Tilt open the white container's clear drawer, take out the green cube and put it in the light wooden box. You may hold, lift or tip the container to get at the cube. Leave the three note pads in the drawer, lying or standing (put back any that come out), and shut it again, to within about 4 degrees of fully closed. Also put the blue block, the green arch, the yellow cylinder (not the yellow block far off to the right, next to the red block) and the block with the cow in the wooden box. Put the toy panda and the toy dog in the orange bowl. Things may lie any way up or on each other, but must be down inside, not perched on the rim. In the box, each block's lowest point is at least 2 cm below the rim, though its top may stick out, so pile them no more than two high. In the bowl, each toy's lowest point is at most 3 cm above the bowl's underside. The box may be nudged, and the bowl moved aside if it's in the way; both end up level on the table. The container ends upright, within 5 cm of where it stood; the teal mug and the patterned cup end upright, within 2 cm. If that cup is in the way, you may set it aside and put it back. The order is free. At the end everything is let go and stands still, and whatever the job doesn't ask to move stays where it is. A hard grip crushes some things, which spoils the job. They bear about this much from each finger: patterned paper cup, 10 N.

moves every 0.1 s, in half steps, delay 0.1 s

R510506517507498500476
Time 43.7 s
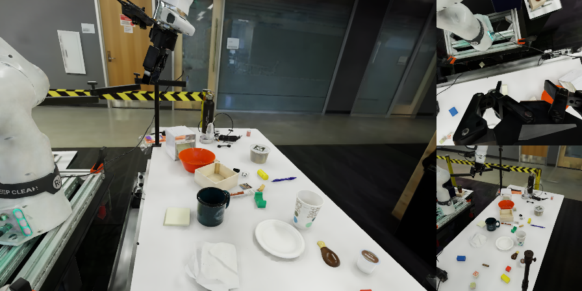C524 R448530420469594490498510599084e371449363

R518512536516496502476
R530522560525494503478
R540526574532494507487
R536524566530494507500
R540524570531494508500
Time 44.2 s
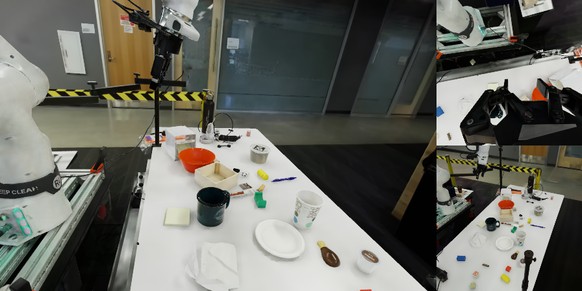C524 R452533428469595499496500600059e374448364

R543522577534494508500
R539514571531494505500
R543514577531494505500
R545514581532492507500
R541512575531492505500
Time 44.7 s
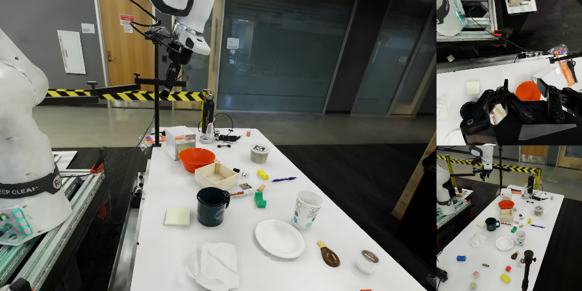C524 R458538440466593515493481598059e383446366

R540514570528494506500
R536512562526494505500
R534508555524494505500
R530504547519496504500
R527500540518496503500
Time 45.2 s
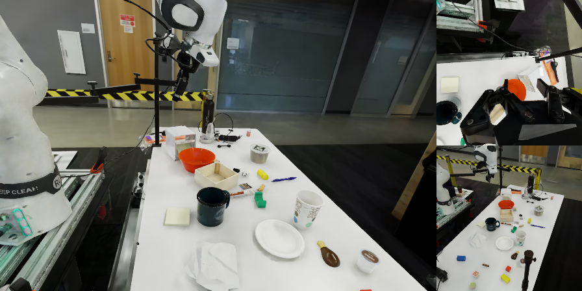C524 R464542450463588528490466594059e393446369

R523498537516498502500
R519496531513498502500
R519496529512498501500
R517496528512498501500
R517496528512498501500
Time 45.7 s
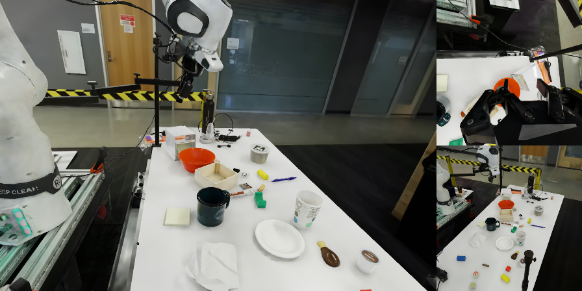C524 R466544455461586533489460591059e398447370

R515496524512498501500
R514496518509498502500
R512494514507500500500
R512492511
R509490512
